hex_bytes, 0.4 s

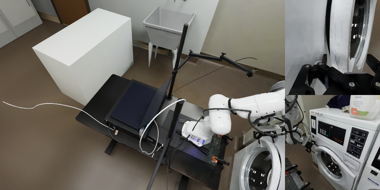R 986 1223 441, 26 68 -69, -90 43 8, 88. Camera 815, 0 80 60, 100 0 0

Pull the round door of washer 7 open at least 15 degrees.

7FF8408727F68007FB014
